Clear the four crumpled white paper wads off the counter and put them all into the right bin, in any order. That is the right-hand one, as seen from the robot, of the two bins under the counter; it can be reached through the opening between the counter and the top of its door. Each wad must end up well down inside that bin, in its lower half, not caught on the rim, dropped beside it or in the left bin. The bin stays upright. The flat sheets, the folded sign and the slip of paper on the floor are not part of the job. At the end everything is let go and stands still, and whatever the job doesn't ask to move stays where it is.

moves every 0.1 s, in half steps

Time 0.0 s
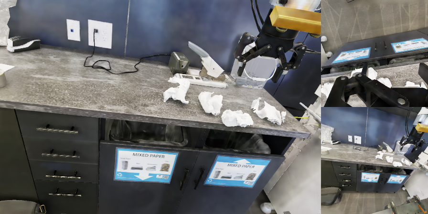C532 R569544368504600507401503513088e588443251

R488512516505500496500
R477524532509500491500
R463538552515498486500
R456550564518498481500
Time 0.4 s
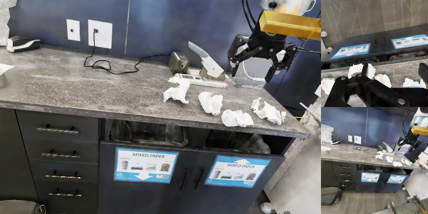C532 R566547372508599512401506512088e587443254

R456552567518498481500
R456554572518498481500
R457550577520498482500
R456548582522498484500
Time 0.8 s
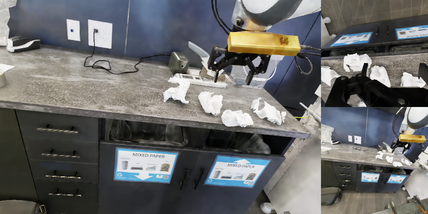C532 R559555381517596522402515511088e584443264

R452550584521498485500
R449552584521496488500
R450550582521494488500
R450550582523494489500
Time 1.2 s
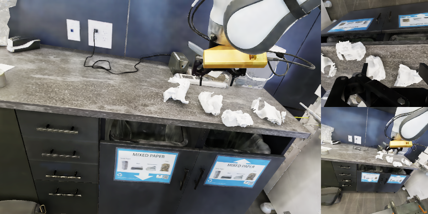C532 R552563391524591533403522510088e582445277

R449552584524492490500
R451546578522494494500
R449550577522492494500
R445550579524490495500
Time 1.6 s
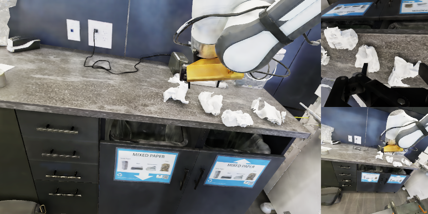C532 R546570400527586544404526508088e580449289

R446548575524490495500
R445552576525490496500
R445554579526488494500
R447552580526488494500
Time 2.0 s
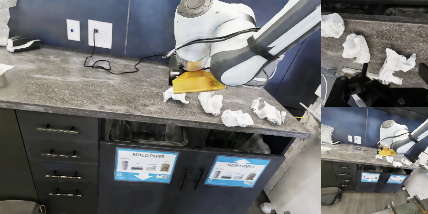C532 R539577409526578556404528505088e577455300

R447554580528488496500
R450552580528488496500
R454548573526488494500
R465534559521492495500
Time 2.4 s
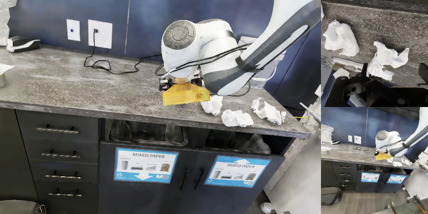C532 R532585418523571567405530502088e573462309

R470528552518494496500
R474520546517494497500
R477516542517494497500
R480516538514494498500
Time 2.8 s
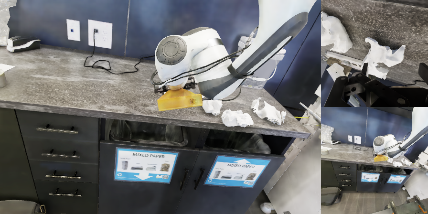C532 R528589423522566572405531500088e570467314

R484514533514496498500
R488508526511498498500
R488506523510498500500
R489504522508498499500
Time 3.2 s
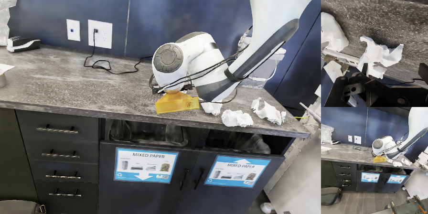C532 R527591426521563575405531500088e569469316

R488506523511496498500
R490508525511496498500
R490506520508498499500
R494504515507498497500
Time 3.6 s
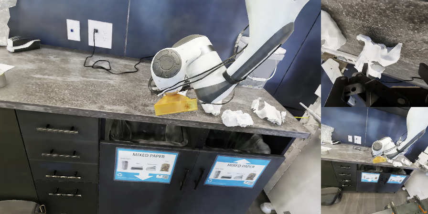C532 R526592427520561577405532499088e568471317

R495498514
R496496512
R497496510
R499496509
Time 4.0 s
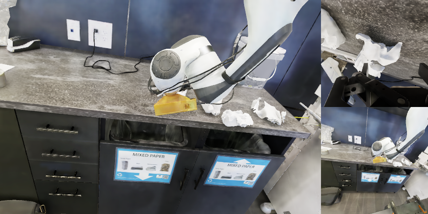C532 R525592428520560577405532499088e568471317

R497498508
R499500504
hold
hold
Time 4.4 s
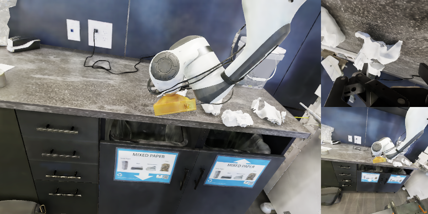C532 R525592429520559578405533500088e567472318

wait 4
R503512517
R506526536
R511542557499500502500
R513558571
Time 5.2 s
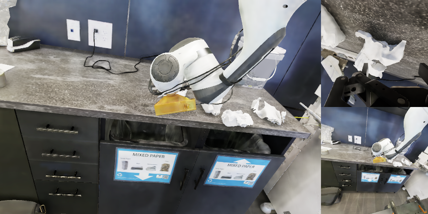C532 R527594433521558579406533501088e567475320

R508550557
R506552556
R507550559
R504542552
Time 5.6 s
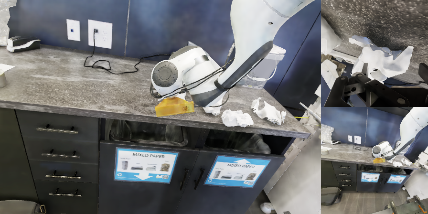C532 R529601441522557579405533502088e566482325

R503536547496496502500
R499526532494496501500
R498518520494496501500
R496510512494496501500
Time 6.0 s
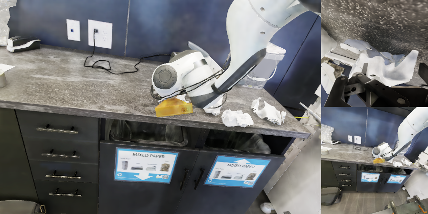C532 R530605446521557579405532503088e566487328

R497506508494496501500
R499506504494494501500
R499506502493494500500
R500506500494496498460
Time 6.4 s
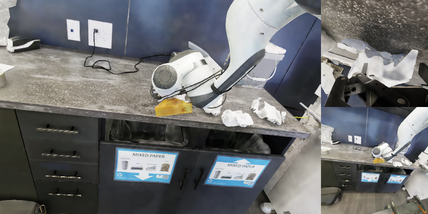C532 R529605446521558579405532502087e566488328

R502504501494496498460
R502504501496496499460
R500504500497498500460
R500506497497500500460
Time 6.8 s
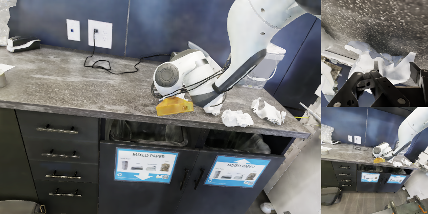C532 R529605447520558579405532500050e567488329

R501508496497500500460
R501506496497502500460
R501504496499502502460
R501504496499502502460
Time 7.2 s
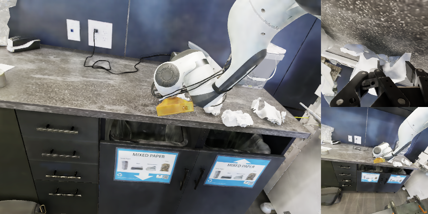C532 R529605447519559579405532499043e567488329

R501504496499502502460
R501504496
R501504496
R501504496
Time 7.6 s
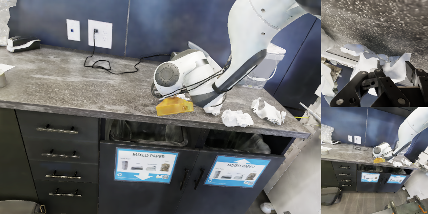C532 R529605447520559578405532500043e567488329

R500504497
R502486494
R504470491
R508446486
R511424481
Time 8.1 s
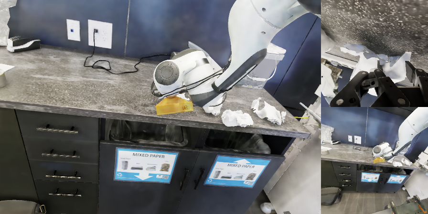C532 R529604447520560577405531501043e568487328

R515406479
R518396478
R518414478
R514436481
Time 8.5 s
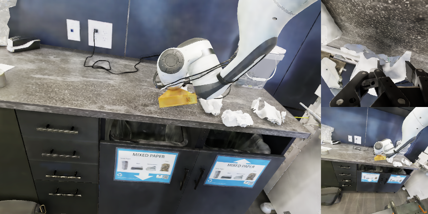C532 R530595446519560578405530500043e569481326

R513458482
R511468485
R510472490
R507470493
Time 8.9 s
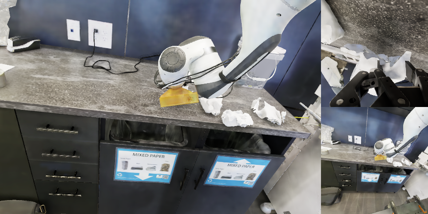C532 R531594444519560577405531500043e570479324

R506470495
R506476495
R505486496
R504496498
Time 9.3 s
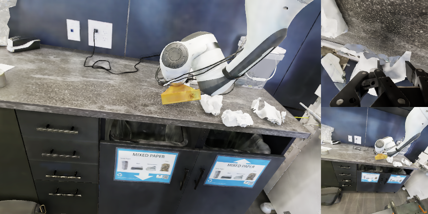C532 R531590443519560578405531500043e570477323

hold
R502504504
R501504506
R500502507
R500502507
R498502506
R498502506
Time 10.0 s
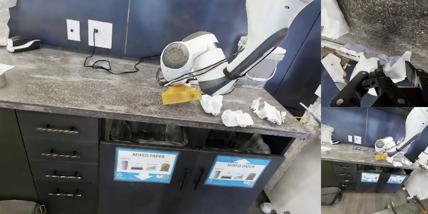C532 R532590443520560578405531500043e570476322

R496502505
R496502505
R496502505
R496502505
R496502505
R496502505
R496502505
R495502504
R496500502
hold
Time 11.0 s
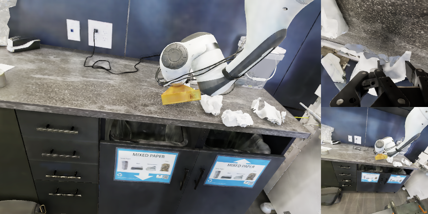C532 R531590444520559578405532500043e570477323

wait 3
R504486478494500501490
R507474456490500503490
R515452417482502504490
R525430380474502506490
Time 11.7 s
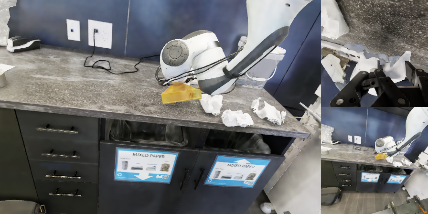C532 R531589441520562576405531499043e571474320

R534422367473502507490
R542422363473502507490
R547432366473502507490
R541454389478502506490
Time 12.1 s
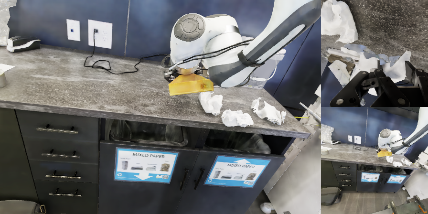C532 R535579427518571568404527498043e575462310

R538460392478502506490
R540464390477502508490
R542460384476504510490
R536462403480502508490
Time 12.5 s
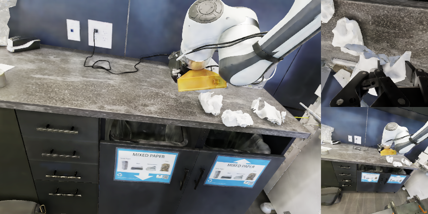C532 R539575416517578560403524497043e578455301

R538462399481502509490
R539464395480502510490
R543464386478502514490
R548464382477500515490
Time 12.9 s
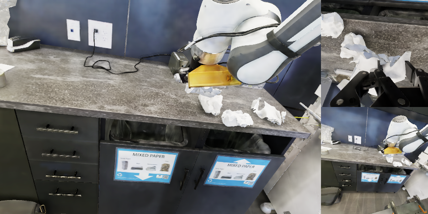C532 R543571405514585552402518496043e581450291

R552464380478500516490
R545470397483500513490
R545478400485500514490
R547486398484500515490
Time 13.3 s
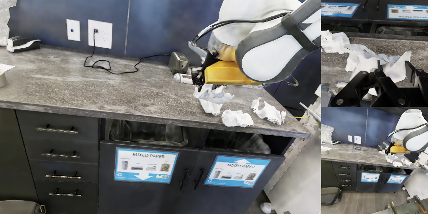C532 R549569392508590542401511495043e583445279

R553496400483498520490
R556500402484498523490
R558510406484496525490
R557518411483494527490
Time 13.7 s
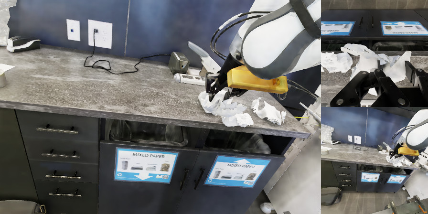C532 R556571381497595531400499494043e585444271

R559530419484492528490
R557540428486492529490
R557552438490492527490
R554558445493494527490
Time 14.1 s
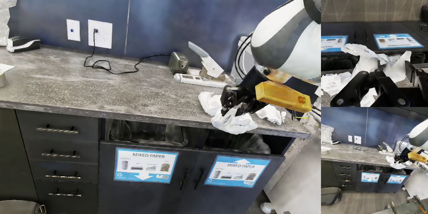C532 R565578372482596523402483492043e589443270

R538544461497496518490
R540550472498498513490
R542558476500498510490
R537552483500500507490
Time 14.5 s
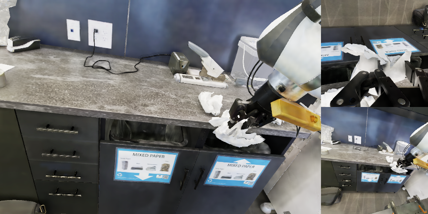C532 R571586367474594521404475490043e590444273

R547562487
R551566495503502500490
R544558500
R551564507505502496490
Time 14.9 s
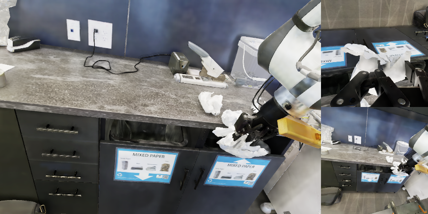C532 R577594365472594521404474490042e586446281

R555570513506502495490
R557568514507504493490
R563576518507504490490
R565580522507504487490
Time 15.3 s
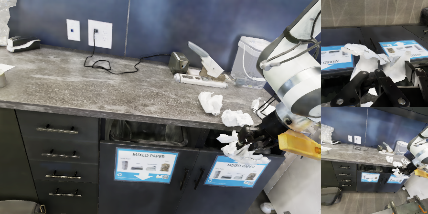C532 R584604366475594525403477490042e580450291

R566580525508504486490
R565584530509502484490
R565584532510502483490
R564582534510500483490
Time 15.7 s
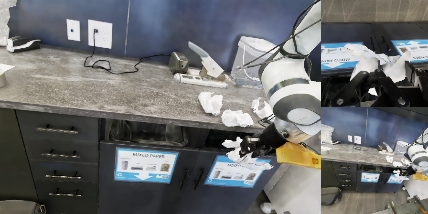C532 R593614370483594529402485490042e575457303

R565580540513500482490
R568578546516500482490
R571574549518498481490
R571570556523496482490
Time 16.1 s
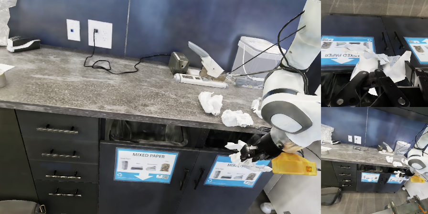C532 R601624376489592537401494487042e570467314

R569566562525494483490
R566564565527494483490
R551550549521496485490
R546546553521494488490
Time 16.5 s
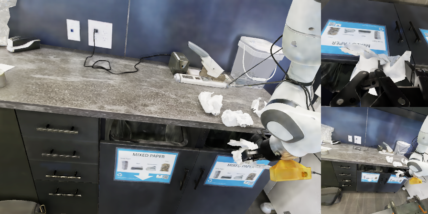C532 R608632386493587549401501483042e566478322

R543540560523492489490
R546536570526492492490
R548534577529492494490
R549532580530490497490
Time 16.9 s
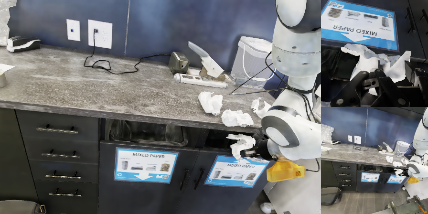C532 R612635397491580560403506477042e565487327

R544530572526492499490
R548528574528492503490
R546524580531492505490e533574539
R539520558524496505490e525560530
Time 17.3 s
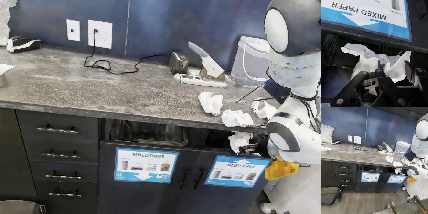C532 R616638410484570570405508470042e567496332

R538524557525496506490
R533528561526494509490
R531530569529494511490
R535534567528496513490
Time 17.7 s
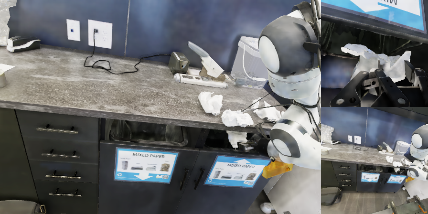C532 R618639419476559577406507465042e571505336

R532530548522500511490
R528530543519502508490
R523524539517502507490
R520520541517502507490
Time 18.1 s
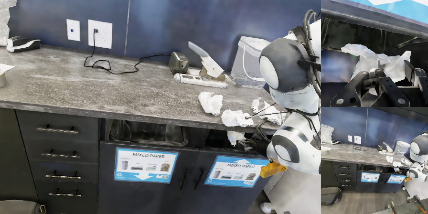C532 R619642426470551581408505462042e576513339

R520518537514504508490
R522518528513506507490
R524516522511506505490
R523514519511506505490
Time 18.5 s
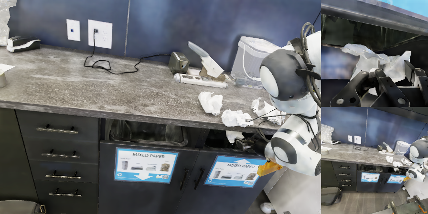C532 R620643431467547582408505461042e579517340

R523512519511506505490
R523512519511508505490
R522510514508508506490
R521510508506508505490
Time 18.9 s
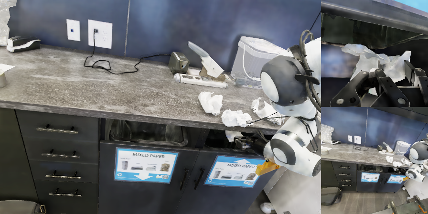C532 R620644434466544583409505460042e581520340

R521508505505508504490
R520506502505510504490
R520506500505510504490e530496502
R521506498503510502540e530494502
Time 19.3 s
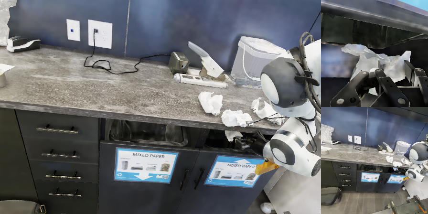C532 R620645434465543583409504460042e582521340

R524504498503510502540
R523502499503508502540
R514498501503506500538
R504496501501504498529
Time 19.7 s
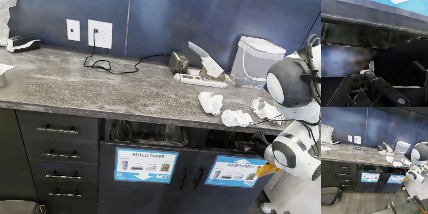C532 R623646434468541585407504463074e586521340

R497494500498502499519
R494494501498502499510
R496494499
R498498496
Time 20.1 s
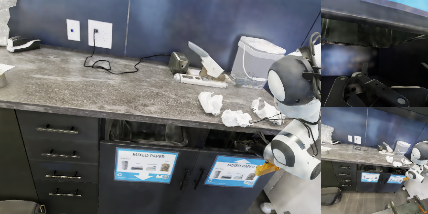C532 R623645435469541586407504464089e586521340

R499500494
R499502492
R499502492
R497500493
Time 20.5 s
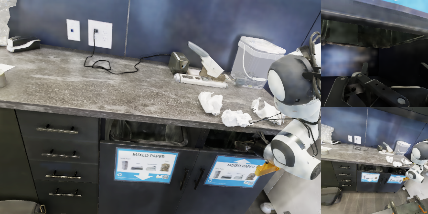C532 R623645434469542585407504464089e586520340

R498498496
hold
hold
hold
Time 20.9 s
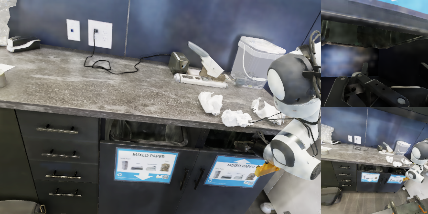C532 R622645434469542585407504464089e585520340

hold
hold
hold
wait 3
R500506476498498506500
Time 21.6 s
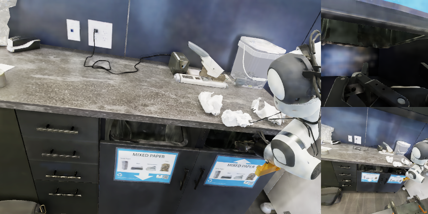C532 R622645434469542585407505464089e585520340

R502508452496498509500
R501500427490498510500
R500490408486498509500
R495478408483498510500
